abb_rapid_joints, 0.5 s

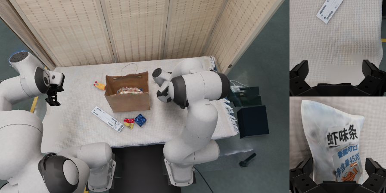R joints -1 18 4 -138 -52 143 1, 465 -280 42, 1 -45 -89, 4 -89 45, 85. L joints 8 -35 17 -144 10 109 65, 327 420 341, 0 0 -100, -100 2 0, 85. Camera -122 -35 1132, 47 -2 -88, -6 -100 -1
T_ROB_R: MoveAbsJ [-0.6,18.1,4.1,-138.3,-51.6,143.2,1.3], vmax, fine, tool0;
T_ROB_R: g_MoveTo 84.7;
T_ROB_L: MoveAbsJ [7.8,-35.4,17.0,-143.8,10.0,108.8,64.7], vmax, fine, tool0;
T_ROB_L: g_MoveTo 84.9;

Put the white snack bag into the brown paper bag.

T_ROB_R: MoveAbsJ [-0.5,20.2,3.3,-136.8,-52.7,143.8,2.8], vmax, fine, tool0;
T_ROB_R: g_MoveTo 84.5;
